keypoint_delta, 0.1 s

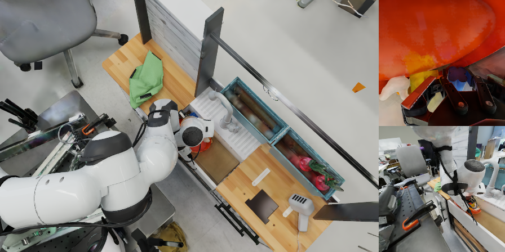R 3 1329 352, -2 91 41, -67 -31 67, 44. Camera 1368, 0 97 24, 100 0 0

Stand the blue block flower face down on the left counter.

R500499499474488527527512474
